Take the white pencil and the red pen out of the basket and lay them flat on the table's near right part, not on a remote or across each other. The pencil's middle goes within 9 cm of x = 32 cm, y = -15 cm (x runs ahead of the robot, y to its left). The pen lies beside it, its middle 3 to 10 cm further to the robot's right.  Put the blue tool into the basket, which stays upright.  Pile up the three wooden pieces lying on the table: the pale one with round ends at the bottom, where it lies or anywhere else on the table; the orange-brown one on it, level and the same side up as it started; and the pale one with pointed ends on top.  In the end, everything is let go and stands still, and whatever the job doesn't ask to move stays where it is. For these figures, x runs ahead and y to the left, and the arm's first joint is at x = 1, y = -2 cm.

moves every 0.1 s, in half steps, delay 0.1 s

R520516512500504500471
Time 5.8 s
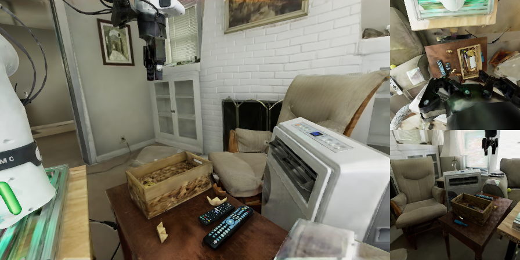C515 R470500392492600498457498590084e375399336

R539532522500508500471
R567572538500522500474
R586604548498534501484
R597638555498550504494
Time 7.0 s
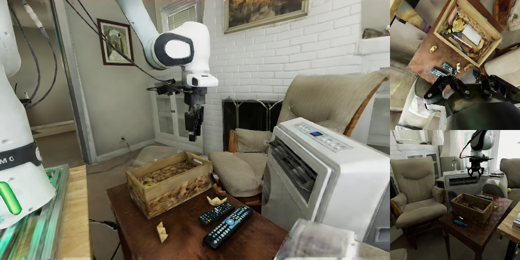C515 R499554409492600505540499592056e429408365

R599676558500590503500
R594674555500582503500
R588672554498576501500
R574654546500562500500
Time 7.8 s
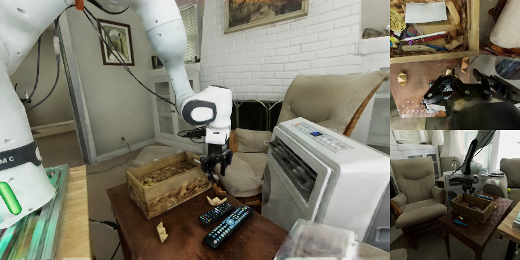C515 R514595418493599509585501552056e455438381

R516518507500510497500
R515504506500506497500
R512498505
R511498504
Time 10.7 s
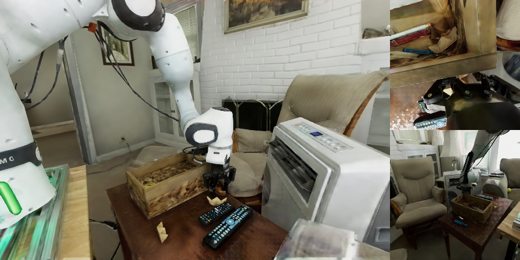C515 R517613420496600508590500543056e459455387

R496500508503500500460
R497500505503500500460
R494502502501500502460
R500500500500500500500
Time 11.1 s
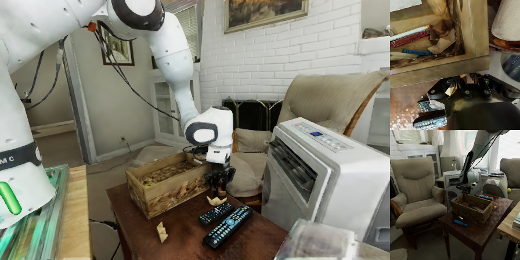C515 R517612421496600509590499543024e459454387

R500500500500500500509
R500500500500500500510
R500500500500500500510
hold
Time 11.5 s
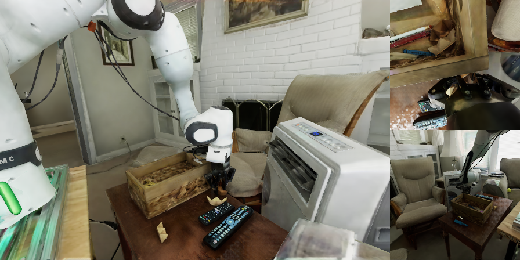C515 R517612421496600509590500543034e459454387

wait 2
R500496500
R500494500
R496494501
R488494502501500502500
R488494502
R490494500
R492494496501500502467
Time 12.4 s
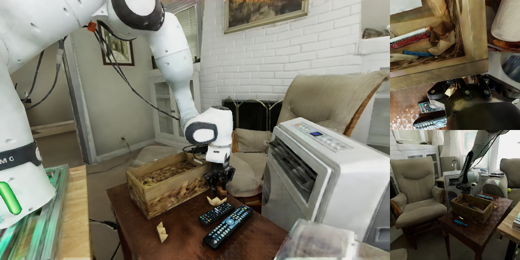C515 R517612422496599510590499543034e459454387

R493494495501500502467
R493494495501500502470
R493494495500498503477
R493494495500498503477
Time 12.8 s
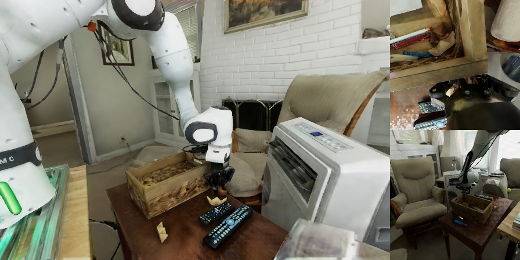C515 R517612422496599510590500543024e459454387

R493494495500498503477
R493494495
R493494495
R493494495
R493494495
R493494495
R496494498
R497496500
hold
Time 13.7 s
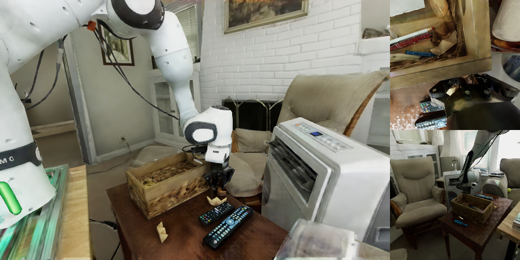C515 R516611421495599510590500543024e459453387

hold
hold
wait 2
R499490496499492498490
R496480493499484498490
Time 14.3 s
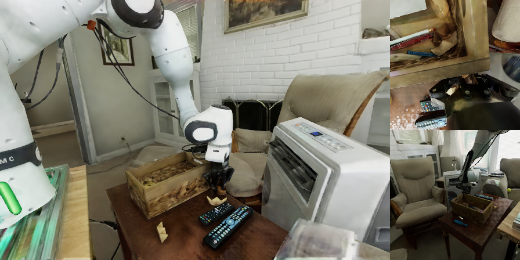C515 R516611421495599510590501544024e459452386

R498464488500464500490
R500452484500446500490
R507448476500430500490
R510448468500418500490
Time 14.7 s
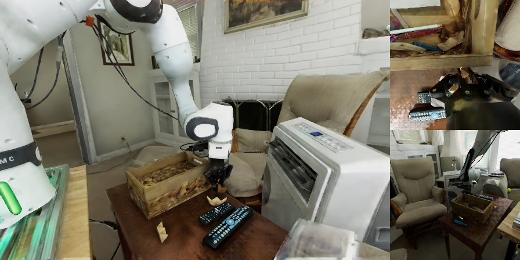C515 R516607420493599508580500560024e459450384

R512456461500414500490
R514462457501414502490
R514470457503424500490
R514474460503434500490
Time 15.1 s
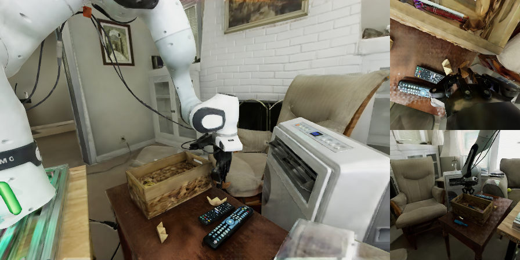C515 R518600414490599504543500590024e460444378

R513478469502450499490
R509482477500464500490
R505488491500478500490
R502494499500488500490
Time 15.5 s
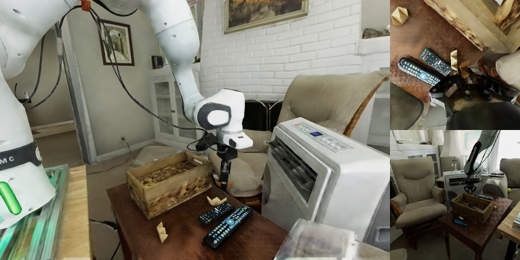C515 R520597409489599503524500597024e461442374

R500498503
R501500504
R500500503
hold
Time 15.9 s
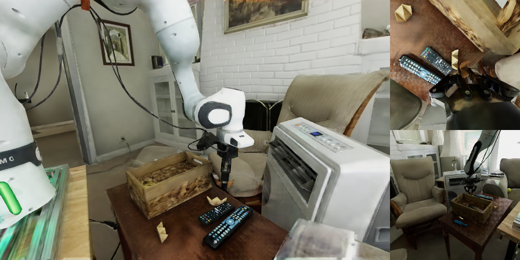C515 R520596409489599503520500598024e461442373

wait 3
R491504495
R479510487
R463518476499504498490
R455524470499504496490
R463528474501504494490
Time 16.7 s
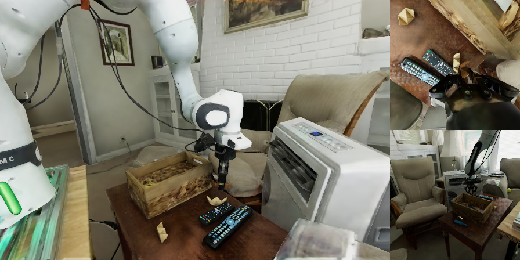C515 R515598407487599502520501598024e461442373

R474532477501504494490
R489530483501504494490
R501530489501504494490
R506530492501504494490
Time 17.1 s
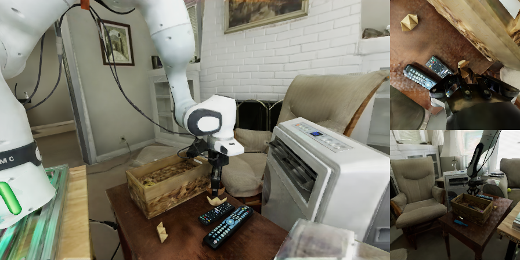C515 R510601404487599502520501598024e461442373

R509532495501504494490
R512528495501504494490
R513526497501504494490
R516522497502504493490
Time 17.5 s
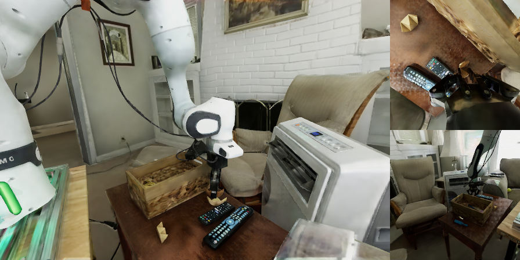C515 R509603404487599501520501598024e461442373

R516520497502504493490
R516518497501504494490
R513518497501504494490
R512516498
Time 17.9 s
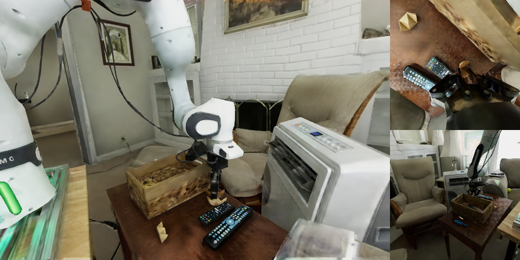C515 R510604403488599502520501598024e462443373

R508514501
R507508502
R507502505
R505498506
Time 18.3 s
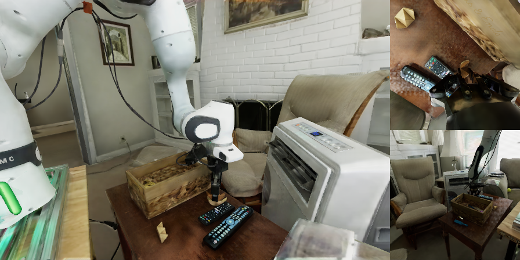C515 R511606403490599502521500598024e462444373

R504498505
hold
hold
R496500501
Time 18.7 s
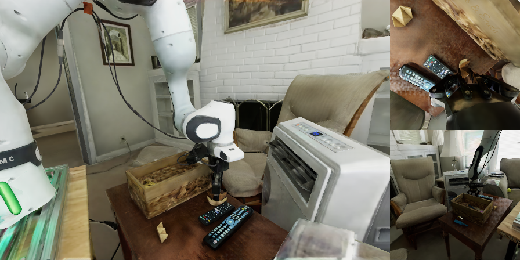C515 R512605404490599502522500598024e462445373

hold
hold
hold
hold
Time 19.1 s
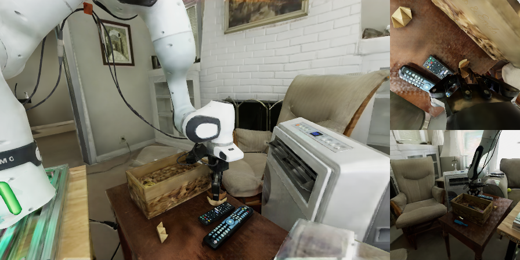C515 R512605404490599502522500598023e462445374

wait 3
R496500498500500500530
R493500495500500500530
R491482495500504500530
R488464492500508500521
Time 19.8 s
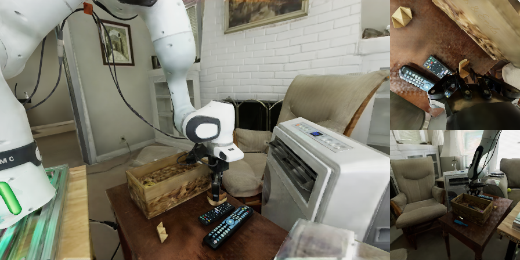C515 R512606404490599502522500597041e462444374

R480426482499526498512
R473390473497542497500
R437404445495560494500
R398432423494572492500
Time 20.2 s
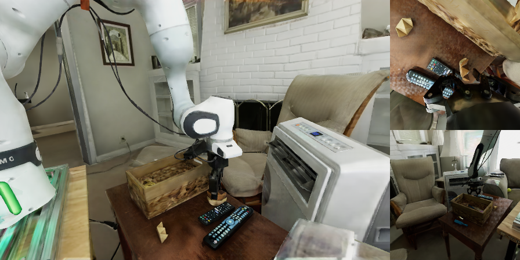C515 R511598401491600503539501592054e459439374

R362468401492578491500
R341494388491582489500
R335504384493578488500
R341502388494572489500
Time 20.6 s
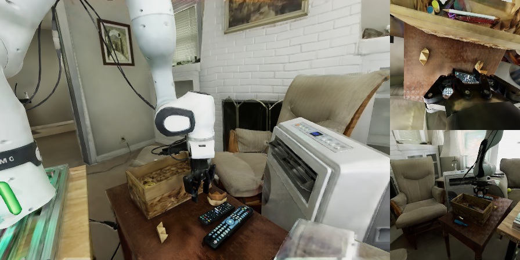C515 R494597389494600502569502572054e454431373

R360496405497558490500
R381492421498546491500
R413488442501532492500
R437490458502520493500
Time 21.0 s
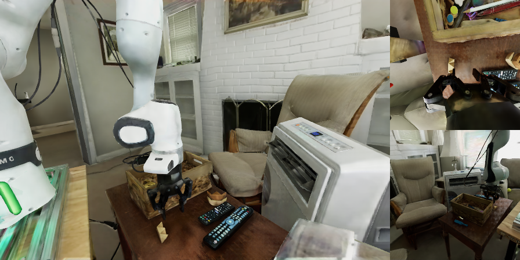C515 R472600373498600499588503547054e456431369

R464492481503512495500
R482492494503506495500
R495492504503502495500
R499492508503500495500
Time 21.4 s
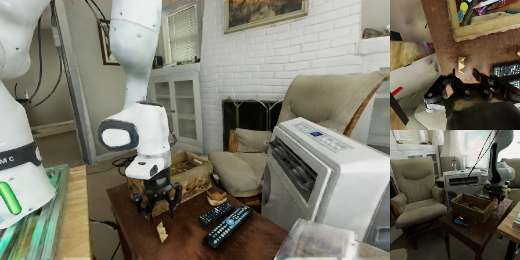C515 R468600370498600499591502542054e457431365

R499492508503500495500
R499492508503500495500
R498492504
R498496501
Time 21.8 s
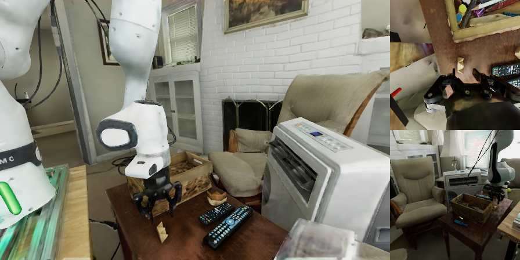C515 R468599371500600500591500542054e457431365

hold
hold
hold
hold
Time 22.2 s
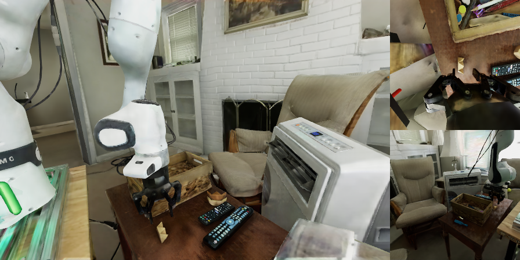C515 R467599370500600500591500541054e458431364

hold
R501512502
R504526502500502500500
R501542502
R501556502
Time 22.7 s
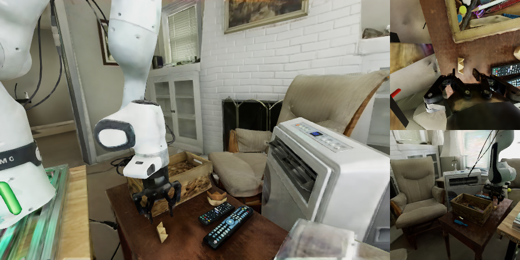C515 R467600371501600500591499542054e459433364

R501558502
R501558502
R503550500
R504542502
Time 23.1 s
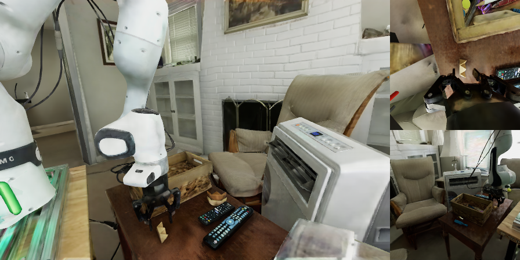C515 R466606370500600500591500542054e462439364

R504534502
R504530502
R504522502
R506518501
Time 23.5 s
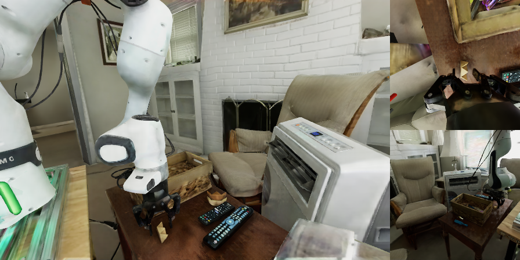C515 R466609370500600500591500542054e465443364

R506512501
R507510502
R507508502500502500460
R506508501500502500460
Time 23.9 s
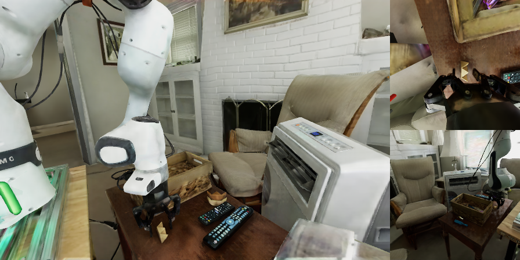C515 R466610370500600500591500541052e465444364

R504508502500502500460
R503508500500500500460
R500506500500500500470
R500502497500500500479
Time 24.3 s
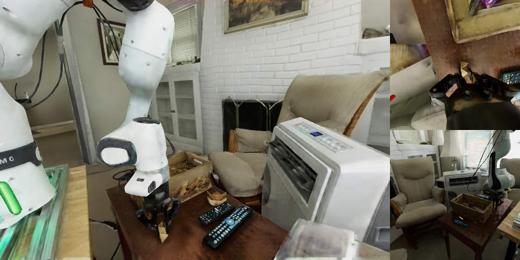C515 R466611371501600500591499541020e465445364

R500502497500500500480
R500502497500500500481
R500502497500500500480
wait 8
R495486497498496501490
R491470495498492501490
R519448508498476501490
R546428519498458501490
R592418536498436501490
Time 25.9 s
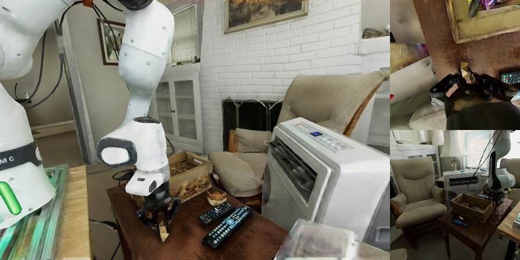C515 R468610371501600501589499545020e464443364

R627416551497420503490
R649420562497410503490
R654426565497406503490
R647434563497410503490
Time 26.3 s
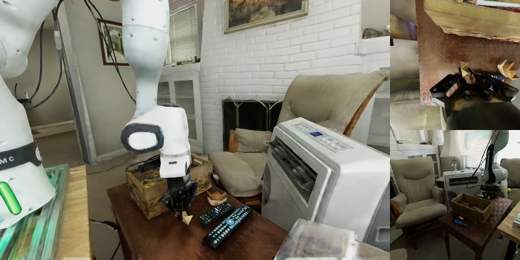C515 R489600380502600501563498577020e458434369

R641444558495416504490
R622452548495432504490
R605460543497444505490
R576468536497460505490
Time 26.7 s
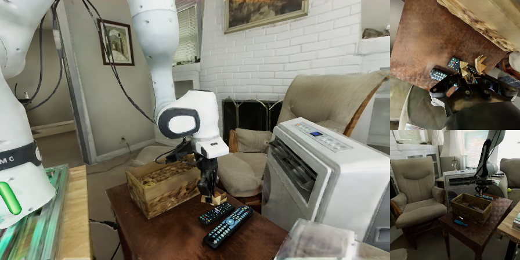C515 R508594387502600501536498593020e456431370

R555476530497470505490
R530488517498480504490
R513494510498486504490
R501496504498490504490
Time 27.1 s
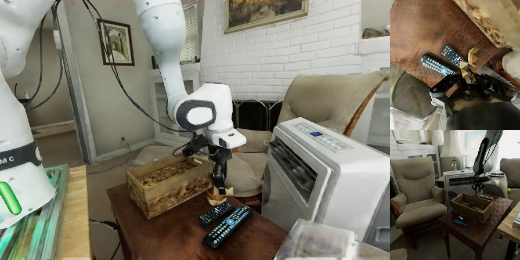C515 R517591391502600501524499597020e456432370

R495496504497492505490
R495492504498494504490
R495490504498494504490
R498490504498494504490
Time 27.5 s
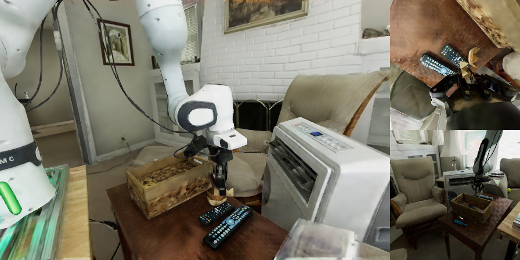C515 R517592391501600500522499598020e456433370

R498490504
R498490504
R497492503
R496492501
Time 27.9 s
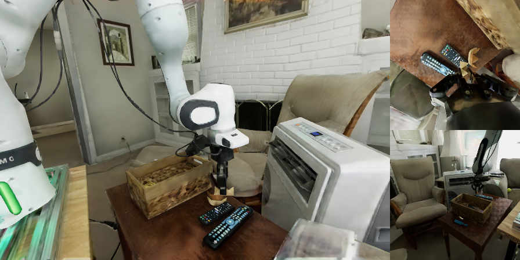C515 R517592391500600500520500598020e456433370

R494494499
R496494498
R496496498
R493498498
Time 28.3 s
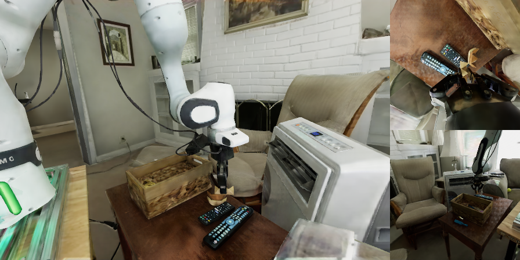C515 R517591392500600499519501598020e456432371

R493498498
R494500499
hold
hold
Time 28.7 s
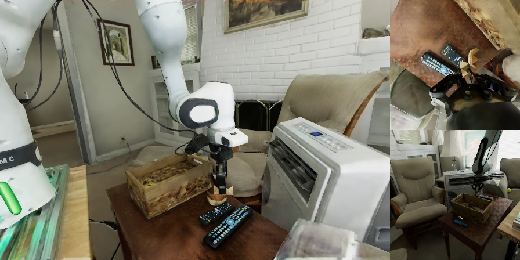C515 R516591391499600499520501598020e456432371

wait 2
R497504518
R494508536
R484516560
R480522576502498499490
